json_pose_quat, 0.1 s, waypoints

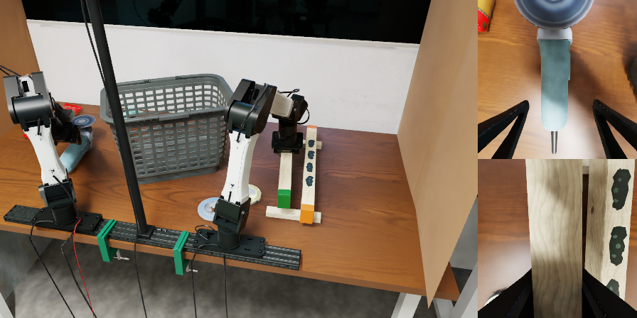R 397 -375 87, 40 -1 -92, 4 -100 3, 38. L 300 402 105, 46 3 -88, 10 -99 2, 85. Camera -777 -413 853, 81 14 -56, 18 -98 1
{"right": {"position": [0.397, -0.375, 0.087], "rotation": [0.012, 0.979, 0.024, 0.201], "gripper": 0.038}, "left": {"position": [0.300, 0.402, 0.105], "rotation": [0.003, -0.969, -0.051, -0.240], "gripper": 0.085}}

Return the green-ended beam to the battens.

{"right": {"position": [0.393, -0.380, 0.077], "rotation": [0.004, 0.979, -0.004, 0.206], "gripper": 0.000}, "left": {"position": [0.301, 0.402, 0.105], "rotation": [0.008, -0.968, -0.054, -0.244], "gripper": 0.086}}
